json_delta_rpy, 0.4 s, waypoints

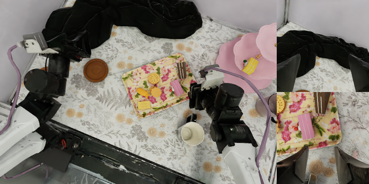R 360 -149 114, 62 40 -68, 54 -84 0, 47. L 351 299 258, 96 26 10, 20 -90 39, 86. Camera 153 2 765, 19 8 -98, 36 -93 0

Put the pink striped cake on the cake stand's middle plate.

{"right": {"position": {"x": -14.3, "y": 20.2, "z": -12.0}, "rotation": {"roll": 0.6, "pitch": -0.7, "yaw": 7.3}}, "left": {"position": {"x": 0.0, "y": 0.0, "z": 0.1}}}
